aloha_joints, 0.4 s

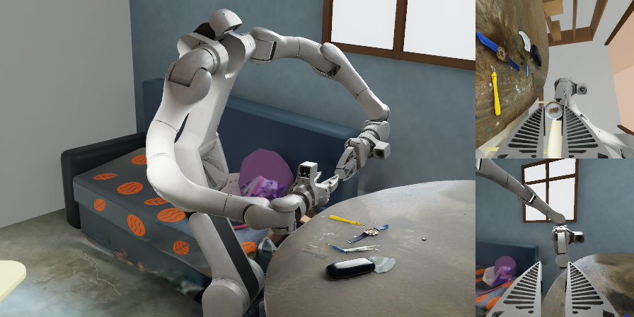R joints -82 -41 -8 -99 36 10 72, 361 -25 150, 9 100 -3, 100 -9 1, 46. L joints -7 59 116 -81 -110 45 -64, 388 44 148, -14 -98 -16, -11 -14 98, 33. Camera 785 -1754 819, -36 87 -33, 92 39 0
[-0.130, 1.024, 2.023, -1.408, -1.920, 0.791, -1.118, 0.27, -1.432, -0.710, -0.140, -1.727, 0.630, 0.177, 1.259, 0.38]

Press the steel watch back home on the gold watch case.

[0.035, 1.126, 1.954, -1.516, -2.014, 0.742, -1.131, 0.25, -1.353, -0.759, -0.274, -1.717, 0.684, 0.209, 1.213, 0.39]
